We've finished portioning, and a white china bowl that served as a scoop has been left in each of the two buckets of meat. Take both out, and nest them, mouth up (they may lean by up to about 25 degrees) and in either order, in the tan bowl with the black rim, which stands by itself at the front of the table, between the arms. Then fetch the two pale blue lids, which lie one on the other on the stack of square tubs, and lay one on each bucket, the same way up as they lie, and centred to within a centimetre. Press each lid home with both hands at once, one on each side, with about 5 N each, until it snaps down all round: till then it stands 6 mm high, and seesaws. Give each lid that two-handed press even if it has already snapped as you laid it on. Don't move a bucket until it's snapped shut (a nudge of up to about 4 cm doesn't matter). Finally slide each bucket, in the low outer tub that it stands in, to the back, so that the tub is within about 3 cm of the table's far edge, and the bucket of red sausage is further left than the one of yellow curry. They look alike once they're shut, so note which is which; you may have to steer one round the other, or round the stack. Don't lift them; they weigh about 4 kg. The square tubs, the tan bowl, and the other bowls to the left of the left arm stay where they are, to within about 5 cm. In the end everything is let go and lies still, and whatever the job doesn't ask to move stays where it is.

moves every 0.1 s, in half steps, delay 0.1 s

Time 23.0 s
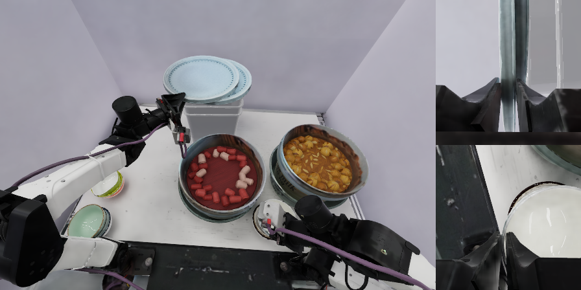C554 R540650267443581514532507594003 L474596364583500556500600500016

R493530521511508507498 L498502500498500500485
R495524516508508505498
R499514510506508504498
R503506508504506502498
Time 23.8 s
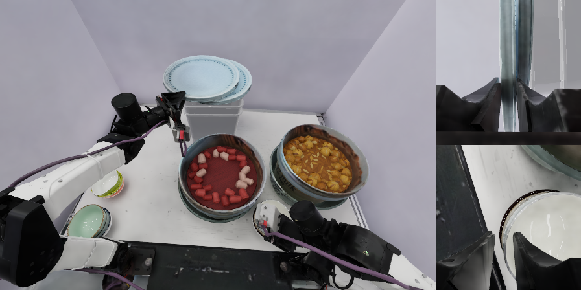C554 R538655270440578519533503594021 L474593364583503556499600497016

R508480501 L542434413510492493490
R508458501 L561440393514490493490
R508432501 L566466379515486491490
R508414501 L563492375511482491490
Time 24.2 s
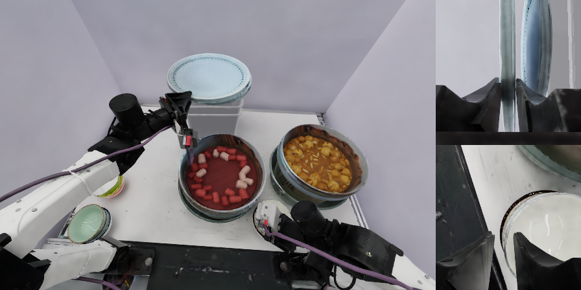C554 R537650270439576521535503594021 L486585348584500555501600499016

R522420504498510496500 L545500371509482491490
R539432507497516492500 L531494366511480489490
R565440517497530492500 L508480357513484489490
R582440526500538494500 L495472350513486487490
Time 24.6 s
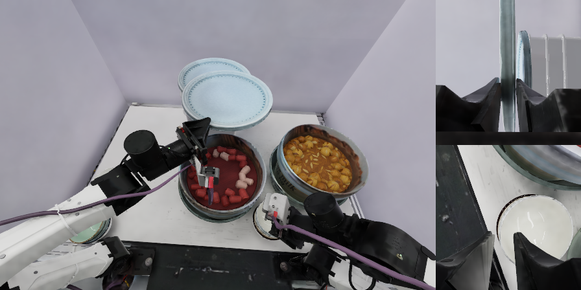C554 R540637273439575527542501591021 L498589322584500554501600499016

R588446528502540494500 L486480359507488491490
R584454520502534496500 L483492367504488496490
R571458513502526498500 L479520397498484502490
R565460511502522500500 L476546421493482511490
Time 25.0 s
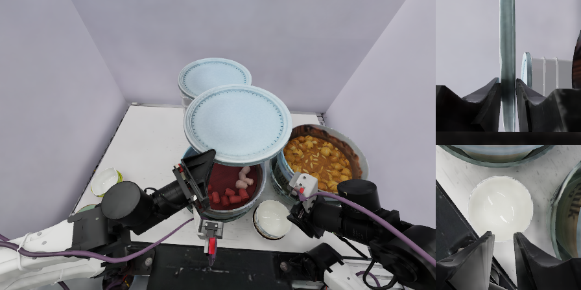C554 R554629281451574547567498574021 L500586295588496548505600500016

R559456514502520500500 L471574452487478515490
R555454516500520502500 L468588466483476515490
R562446524502526504500 L469594482487478509490
R568438529504532506500 L474594494490482503490
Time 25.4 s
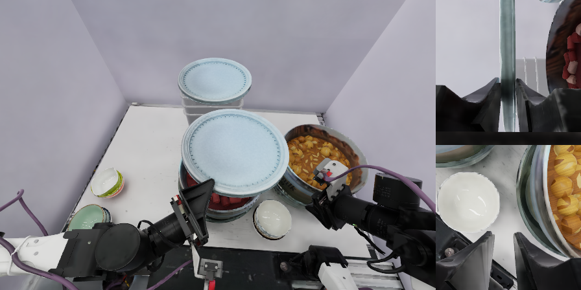C554 R566622287464572559582495557021 L499598284586508551494600494016

R585428540509542507495 L476588500496484498490
R596420549513550509495 L480574499497488490490
R609412561513560509495 L488542495499492484490
R615406568515566509500 L490520497498492478490
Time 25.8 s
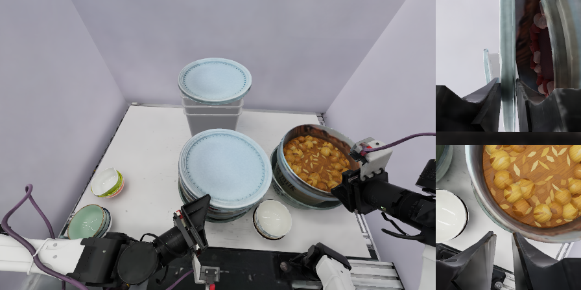C554 R584611294483568571596494529016 L496614283583515554487599493016

R626400577519572509500 L492502501499492480490
R640398578521582509500 L494498500499494484490
R648402574521588507500 L494498502499494488490
R645402572521590507500 L496498502499496490490
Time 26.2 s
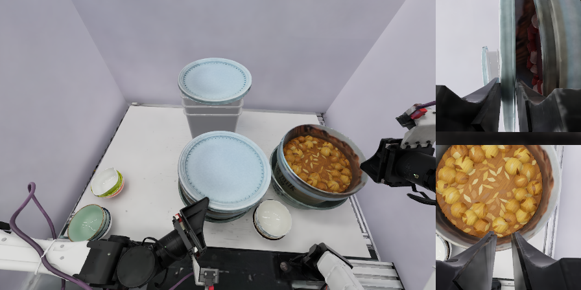C554 R602598307506562578600498495016 L495615283583512555491599492016

R630412559518582505500 L496498502499496490490
R614422548516574503500 L496496502499496490490
R584450528512556501500 L496496502499496492490
R555466514510540499500 L498494502500498494490
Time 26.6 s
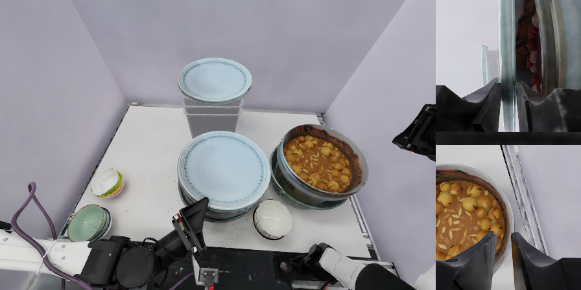C554 R620589317531559574592502460016 L495615283582510556493599492016

R530476502510526499500 L498494502
R518476499508516497500 L500494500
R512478501506508496500 L500496500
R508480501504506496500
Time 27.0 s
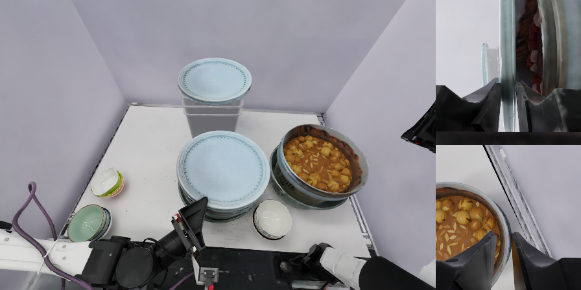C554 R623588317537558573588504452016 L495615283582509557495600492016

R506480502504504496500
R506480502504504496500
R504486500
R502492500
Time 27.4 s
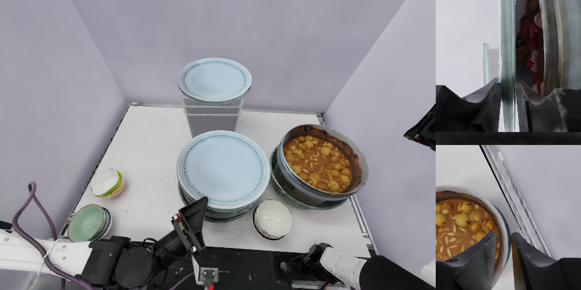C554 R624586317539557573587504451016 L495615283582509557495600492016

hold
hold
hold
hold
